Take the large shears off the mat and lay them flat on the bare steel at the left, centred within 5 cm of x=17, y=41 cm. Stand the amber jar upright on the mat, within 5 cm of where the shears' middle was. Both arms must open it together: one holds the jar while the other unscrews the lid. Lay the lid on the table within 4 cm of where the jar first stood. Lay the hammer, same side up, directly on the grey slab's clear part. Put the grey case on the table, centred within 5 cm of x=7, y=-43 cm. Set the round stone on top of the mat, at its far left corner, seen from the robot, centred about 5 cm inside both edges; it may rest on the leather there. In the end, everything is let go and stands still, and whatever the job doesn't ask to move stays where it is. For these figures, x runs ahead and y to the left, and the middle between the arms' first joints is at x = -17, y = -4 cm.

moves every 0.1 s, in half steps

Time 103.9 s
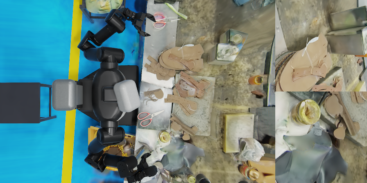C588 R536938140553583520539497408093e438917155 L538937364578556472463504407092e428922328

L502502498e502502500
L509506487498504500500e506504499
L520510472498508498500e512508499
L530516459496512496500e520512496
L539522446494516497500e526516496
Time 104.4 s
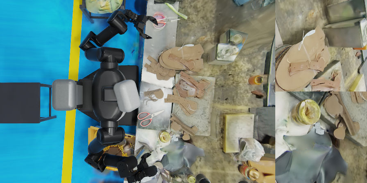C588 R536938140553583520539497408093e438917155 L542939358576555466457503410092e430923327

L546526430494520499500e533520493
L552526413496524496500e537522493
L559524394493528495500e541522490
L559526380493532495500e547524488
L560524364495538494500e553524487
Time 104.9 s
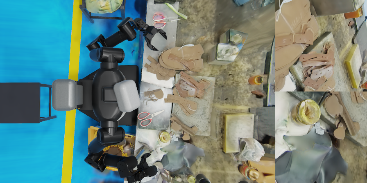C588 R536938140553583520539497408093e438917155 L556946333567551447437502422092e440929325

L557520350495542494500e557524487
L553514336497544492500e561522484
L544508325501548490500e561518482
L531504314505552489500e562516480
L517502310507554489500e564514478
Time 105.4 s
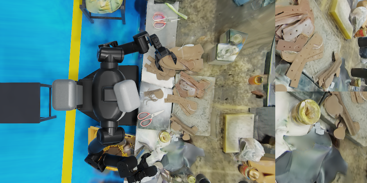C588 R536938140553583520539497408093e438917155 L566949291543549424411509455092e456933321

L502500307509556487500e566510478
L487500308513558485500e564508476
L469500314517560484500e566504476
L454504323518562482500e564502478
L439508337522562480500e562498478
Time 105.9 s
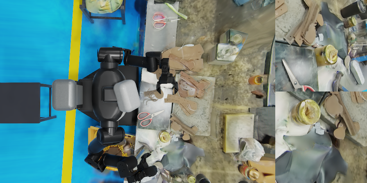C588 R536938140553583520539497408093e438917155 L560951245509558419404526508092e472935315

L428518354526562480500e560496478
L420524371528562477500e558494479
L416532393530560475500e553492481
L414538413530558475500e549490482
L418546433532554473500e547488484
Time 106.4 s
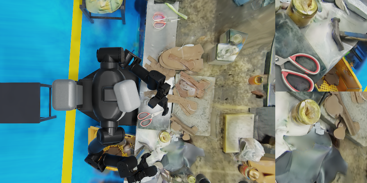C588 R536938140553583520539497408093e438917155 L539959218485578440430535562092e486933310

L425552453534552473500e543488486
L431554472534550473500e541488486
L443554487532546473500e537488489
L450554499530544475500e533488491
L461552508530540477500e531488491
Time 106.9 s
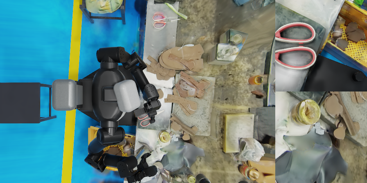C588 R536938140553583520539497408093e438917155 L525972214488595472470524592092e495930307

L471548515528534477500e527488491
L479540516522528480500e522490494
L484534518521524484500e518492496
L492528519517520486500e516492497
L495520512511514489500e512494499
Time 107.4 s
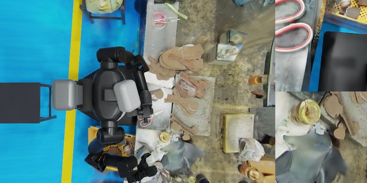C588 R536938140553583520539497408093e438917155 L520981217499600491494509599092e500928306

L499512510507508493500e506496499
L501506506e504498500
hold
hold
hold
hold
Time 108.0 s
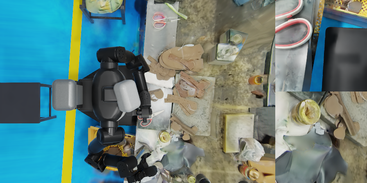C588 R536938140553583520539497408093e438917155 L520982218500600493497507600092e501927306

L500504500500500500483
L500506500500500500483
L500510500500500500470e527486508
L502514500500500500477e535482511
L506514503502502498469
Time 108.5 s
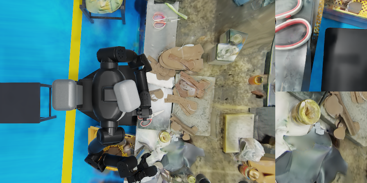C588 R536938140553583520539497408093e438917155 L520984218500600493497507600060e505925307

L502514502502500500478
L502514500500500500472
L502514498500500500481e529482505
L500518500500500500488e533480505
L507520505502502498495
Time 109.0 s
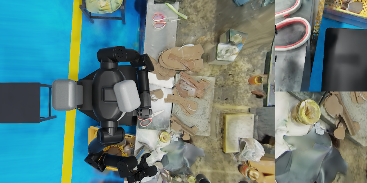C588 R536938140553583520539497408093e438917155 L521988217500600493497507600029e509923308

L500522504
L500522502
L500516500e514490501
L498510500e518488500
L502504502
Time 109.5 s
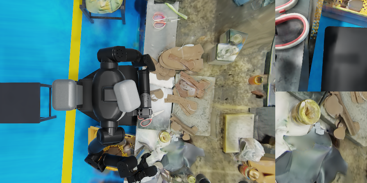C588 R536938140553583520539497408093e438917155 L520992218500600493497507600028e511921308

L500504502
L500502502500500500472
L500500500500500500472
L500500500500500500482
L500500500500500500492
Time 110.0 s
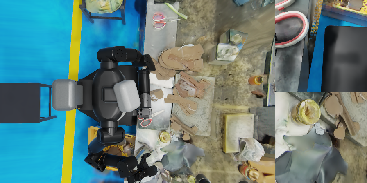C588 R536938140553583520539497408093e438917155 L520992218500600493497507600008e511921308

L500500500500500500492
L500500500500500500492
L500494500
L502490500
L502480498
L502474498
L502472498e522482504
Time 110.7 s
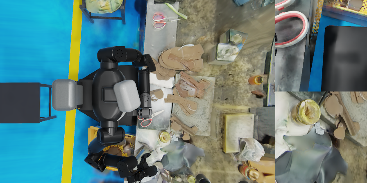C588 R536938140553583520539497408093e438917155 L520988218499600494497506600008e512920308

L502474498e527480506
L504474500
L498474500
L498480500
L502484498e522482502
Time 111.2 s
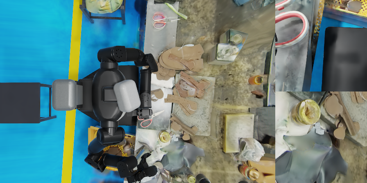C588 R536938140553583520539497408093e438917155 L520983218499600493497507600008e515918309

L502490500e520482502
L504494502
hold
hold
hold
L505498514e503496512
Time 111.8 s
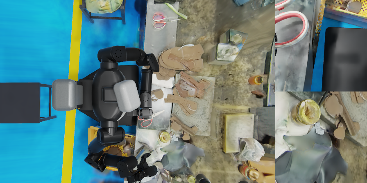C588 R536938140553583520539497408093e438917155 L521982218500600493497507600008e518915311

L516494549504508502492e516484541
L533484595506514503492e527466578
L546466632507516505492e530446612
L550446654507518505492e526428630
L542428655504518504492e512416631
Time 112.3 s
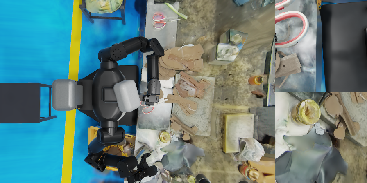C588 R536938140553583520539497408093e438917155 L527974248492600499512501599008e523904333

L527418644502518504492e497412625
L511418621498516502492e486418608
L504430592498512500492e480434584
L501454556498506500492e482458550
L502480520e492484521
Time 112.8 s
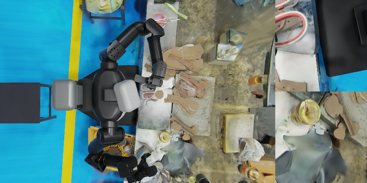C588 R536938140553583520539497408093e438917155 L528958272490599500523502597008e520888354

L500494504
hold
hold
hold
L509504507e496498504
L533516533498494496492e482492524
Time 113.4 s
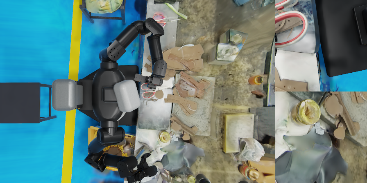C588 R536938140553583520539497408093e438917155 L530959273490600499523503597008e518886357

L563530573495486492492e462480550
L579542619497480492492e442470568
L577544666499478492492e425460577
L561540703501478494492e409452579
L529530734506476497492e400446571
